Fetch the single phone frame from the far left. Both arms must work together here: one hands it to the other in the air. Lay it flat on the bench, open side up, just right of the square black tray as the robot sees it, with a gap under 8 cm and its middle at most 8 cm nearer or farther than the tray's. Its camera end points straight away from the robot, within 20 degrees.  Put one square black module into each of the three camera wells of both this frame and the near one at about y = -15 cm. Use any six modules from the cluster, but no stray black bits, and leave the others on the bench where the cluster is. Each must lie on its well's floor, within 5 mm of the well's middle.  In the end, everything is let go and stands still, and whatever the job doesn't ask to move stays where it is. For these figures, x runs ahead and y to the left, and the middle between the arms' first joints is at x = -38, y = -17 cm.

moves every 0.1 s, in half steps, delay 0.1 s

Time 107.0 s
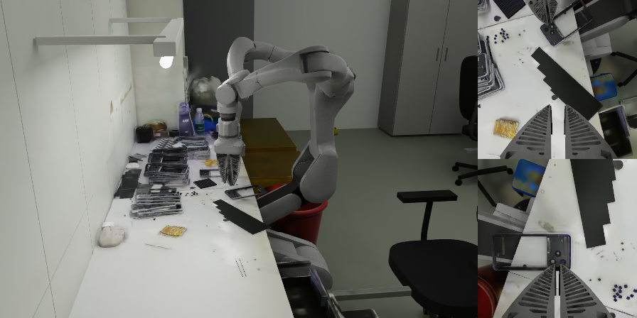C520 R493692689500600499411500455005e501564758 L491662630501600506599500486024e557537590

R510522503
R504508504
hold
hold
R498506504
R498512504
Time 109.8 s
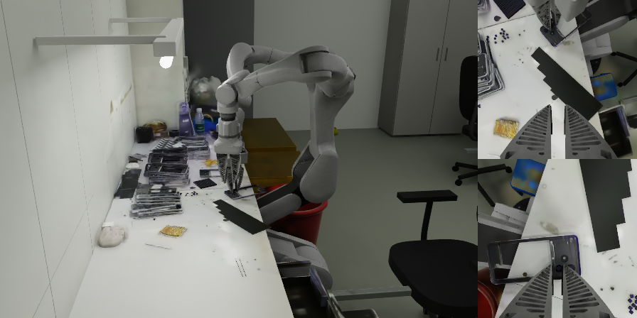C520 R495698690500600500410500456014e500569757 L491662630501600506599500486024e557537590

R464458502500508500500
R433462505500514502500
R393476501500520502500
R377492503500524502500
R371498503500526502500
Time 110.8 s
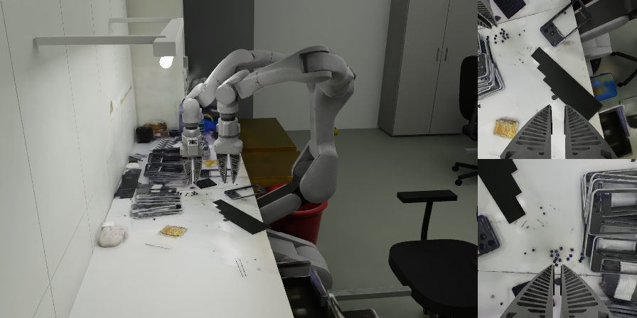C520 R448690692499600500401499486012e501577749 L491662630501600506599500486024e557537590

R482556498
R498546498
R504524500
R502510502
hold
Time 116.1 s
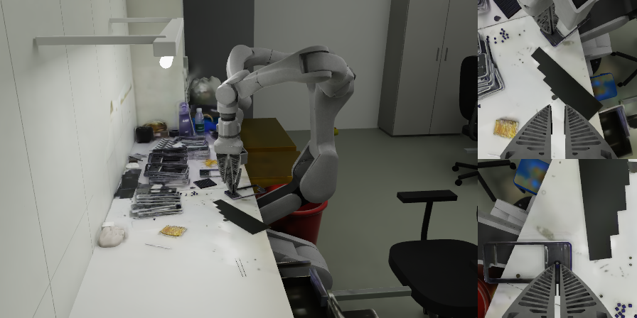C520 R493698685500600501414500449005e500572754 L491662630501600506599500486024e557537590

R502510498
R502506498
R502504498
hold
hold
R502502498498498500514
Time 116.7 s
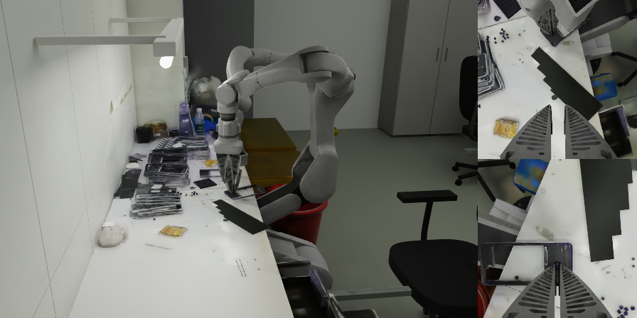C520 R493699685500600501414500449005e500573754 L491662630501600506599500486024e557537590

R502500498
R502494500
R500488500500500500495
R498474500500500500495
R498462498500500500495
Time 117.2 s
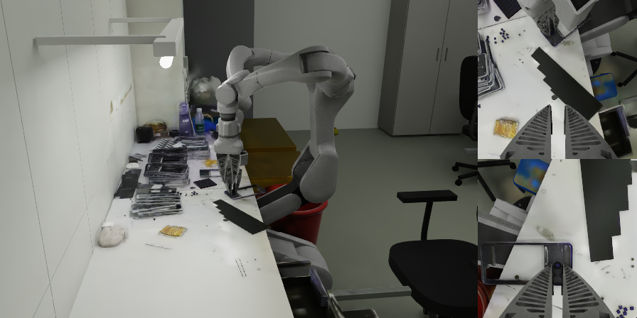C520 R493698685500600500415500448014e500572754 L491662630501600506599500486024e557537590

R466458501500492500500
R436460501500484500500
R396474497498476502500
R380488496498470502500
R376496497498470500500
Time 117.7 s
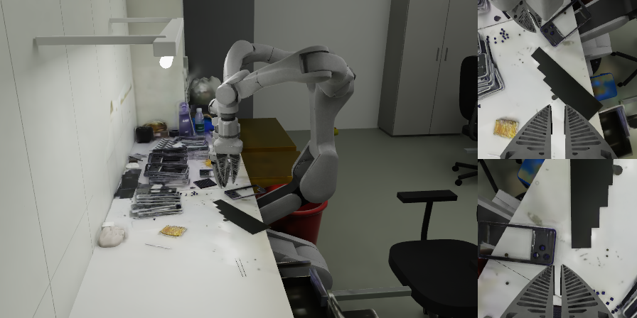C520 R479691686500600500423500437011e500568755 L491662630501600506599500486024e557537590

R384500496498470498500
R418528498500478500500
R450552497500486500500
R484552498500492498500
R500542500
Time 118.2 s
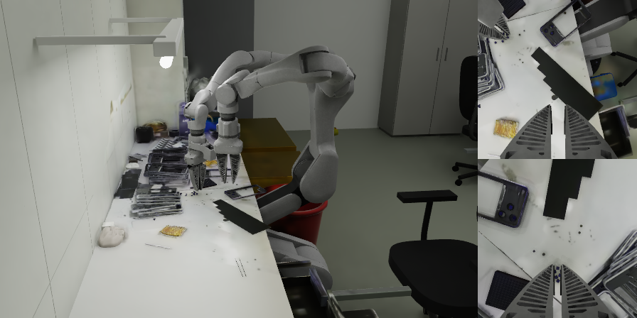C520 R456696685499600500436499423011e500578752 L491662630501600506599500486024e557537590

R504522498
R502508498
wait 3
R500502500
R500504500500502500500
R500506500
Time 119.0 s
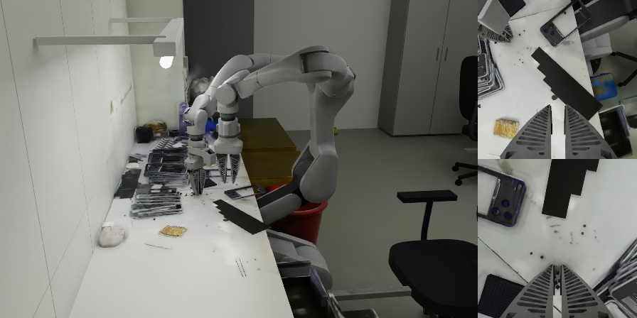C520 R456700685500600500437500423011e500582751 L491662630501600506599500486024e557537590

R498508500
R498506502
hold
R498504502500500500495
R498504502500500500495
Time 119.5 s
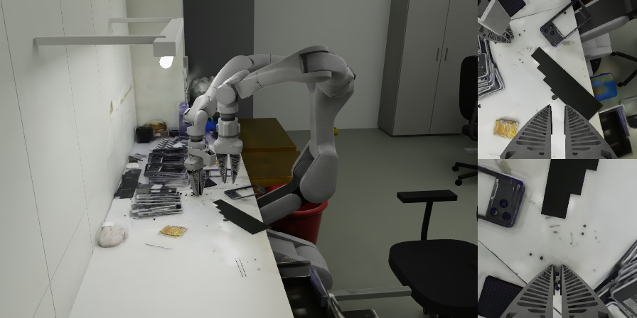C520 R456701685500600500436500423009e501582750 L491662630501600506599500486024e557537590

R498498500500500500495
hold
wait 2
R500498500500502500508
hold
hold
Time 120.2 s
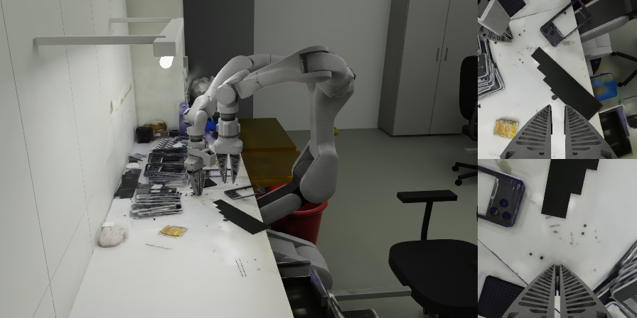C520 R456701685500600500436500423005e501582750 L491662630501600506599500486024e557537590

hold
hold
R500498500498500500514
R500498500498500500505
hold
hold
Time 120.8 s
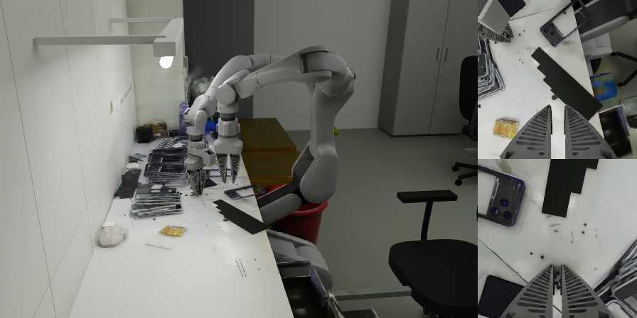C520 R456701686500600500436500423011e500582751 L491662630501600506599500486024e557537590

hold
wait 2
R500494500
R500488500
R500490500
R502496502
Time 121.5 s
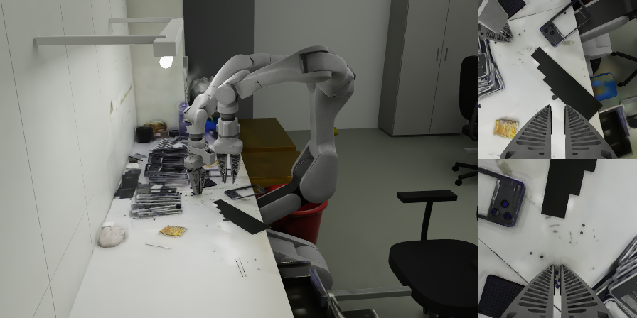C520 R456699685500600499436499423010e500581751 L491662630501600506599500486024e557537590

R502500502502500500517
R500500502502500500517
R500500502502500500510
hold
hold
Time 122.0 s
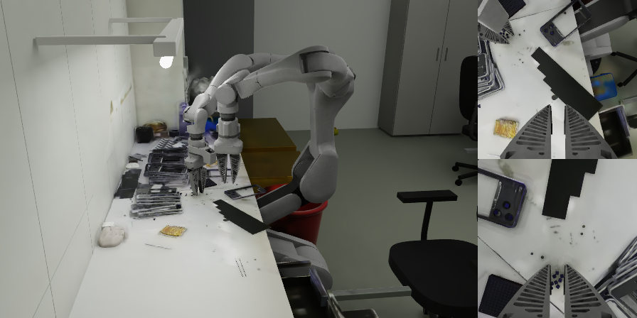C520 R457699685500600500436500423024e500581751 L491662630501600506599500486024e557537590

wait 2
R498504504500500500495
R498508504500500500495
R500508504500500500495
R502506502500500500495
R502504502500500500495
R502504502500498500495
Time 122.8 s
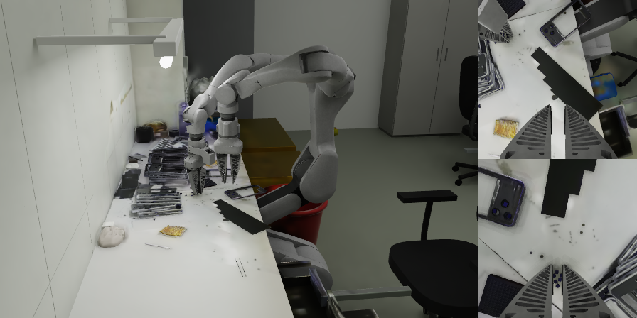C520 R456699685500600500436500423016e500581751 L491662630501600506599500486024e557537590

R502504502500498500495
hold
hold
hold
hold
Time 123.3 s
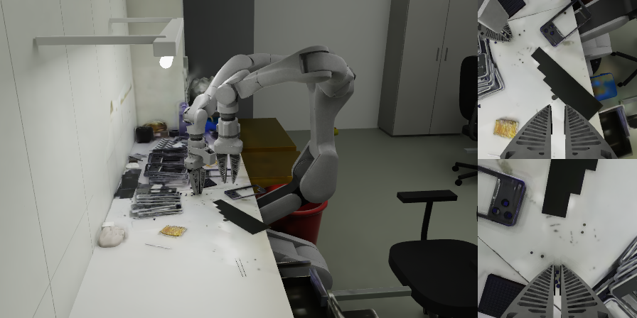C520 R456700686500600500436500423009e500581751 L491662630501600506599500486024e557537590

R500504500
R502506500
R500506500
R498506500
R498504500
hold
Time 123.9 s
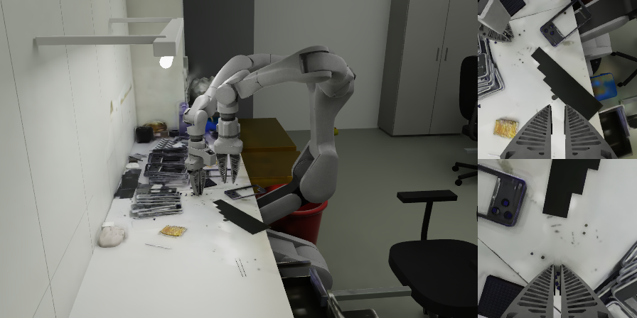C520 R457701686500600500437500423009e500582751 L491662630501600506599500486024e557537590

R498502500500502500495
R498502500500502500495
R498502500500500500495
hold
hold
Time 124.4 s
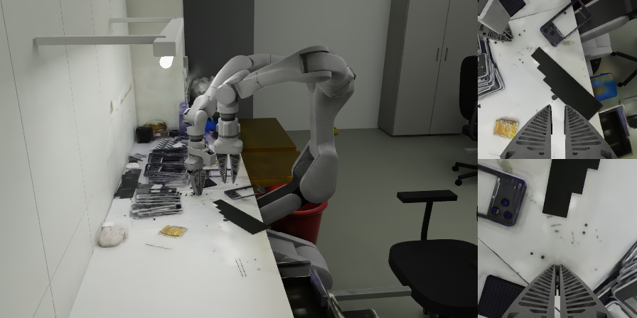C520 R456701686500600500436500423005e500582751 L491662630501600506599500486024e557537590

R500502500500502500508
hold
R500484500
R500466500
R504444519500508500500
R510430535500514502500
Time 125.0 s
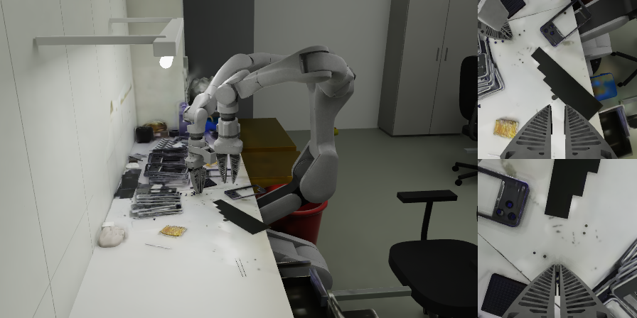C520 R458698687501600500436501423005e500579753 L491662630501600506599500486024e557537590

R521446572500526502500
R532466600500536502500
R524482621500542502500
R514486622500544502500
R495490624500544500500
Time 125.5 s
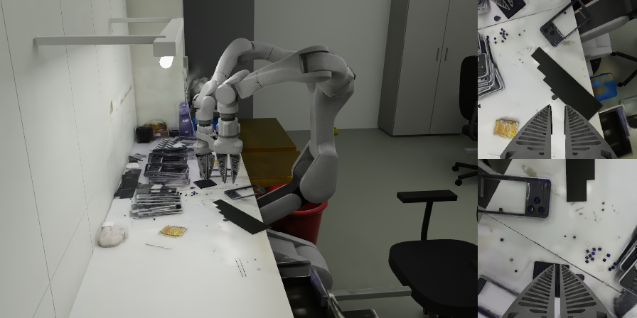C520 R465690708501600500418500443005e502565772 L491662630501600506599500486024e557537590

R479494623500544500500
R467496623500546502500
R463496623500546502500
R467506609500540500500
R468514595500534500500e523526551
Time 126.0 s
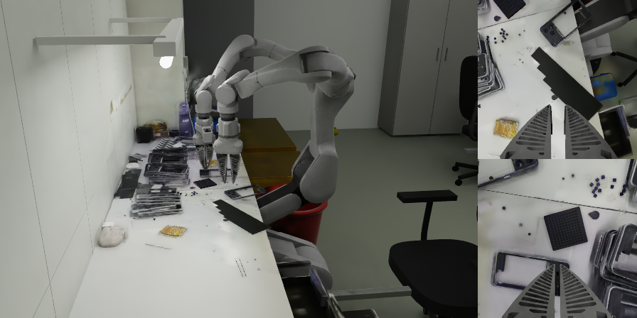C520 R460690738501600500403501477005e508564791 L491662630501600506599500486024e557537590

R480524556500520502500e511530529
R493534525500510500500
R498522504
R498506500
R496498498
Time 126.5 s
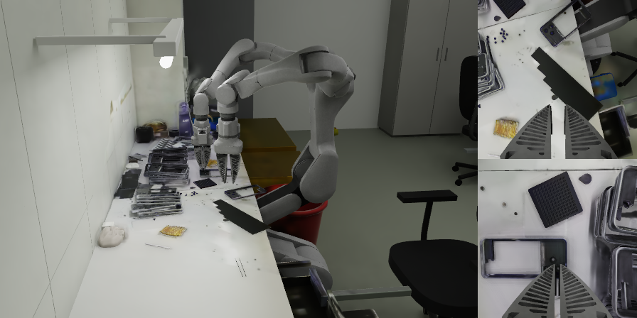C520 R457696749501600500401501489005e510569797 L491662630501600506599500486024e557537590

R496498498
R496498498
R496498498
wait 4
R502504498
R502510498
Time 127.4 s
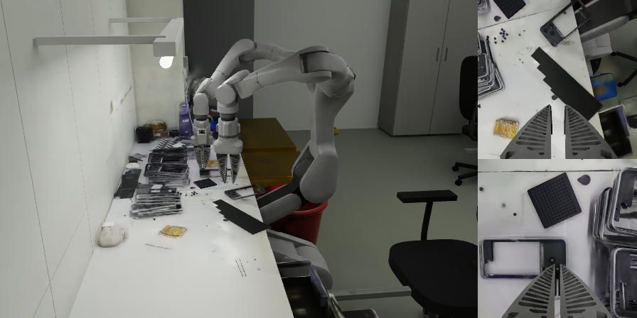C520 R456696748500600500401500489005e510569797 L491662630501600506599500486024e557537590

R504512500
R504508500
R502506500
R502508500
R502510500
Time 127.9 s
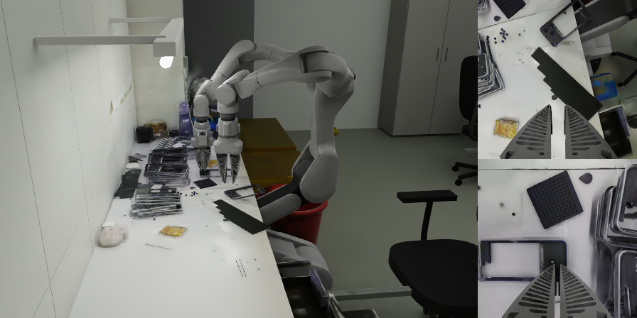C520 R457698748500600500401500489005e509570796 L491662630501600506599500486024e557537590

R502508500
R502504500
hold
hold
hold
R500500500500500500514
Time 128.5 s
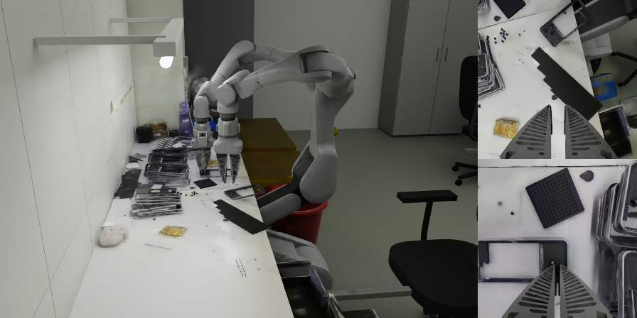C520 R457699748500600500401500489005e509570796 L491662630501600506599500486024e557537590

hold
R500494500
R500488500500500500495
R500474498500500500495
R502462498500498500495
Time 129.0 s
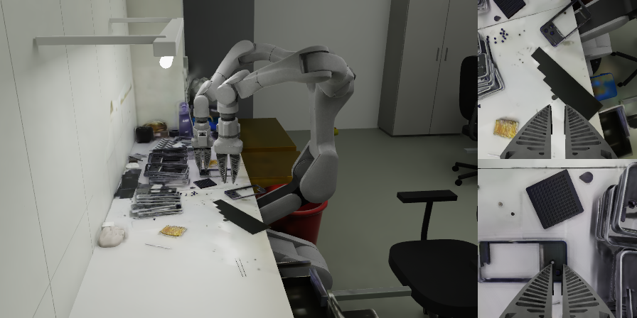C520 R457698748500600500401500489014e509570796 L491662630501600506599500486024e557537590

R509458469500484500500
R516460439500468500500
R524474402500452500500
R528484382500444502500
R533492377500440500500
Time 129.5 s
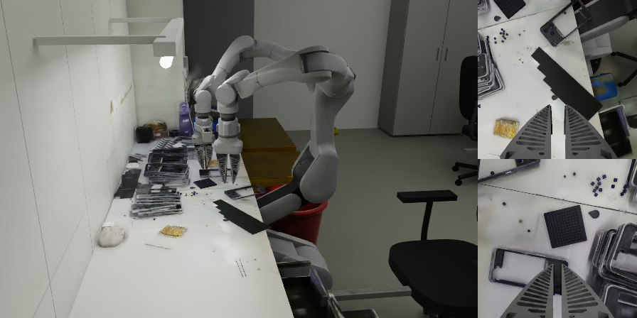C520 R460690734500600500406500466011e507565790 L491662630501600506599500486024e557537590

R533494379500440498500
R512500383502440500500
R494504385502442500500
R473512387500444500500e479554407
R459518391500446500500e486572402
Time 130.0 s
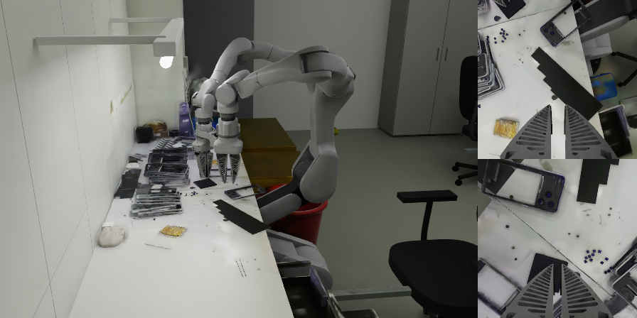C520 R462688703499600499436499423011e501567771 L491662630501600506599500486024e557537590

R470542424502462498500
R483562450502474498500
R496556478502486498500
R503544490
R502522500
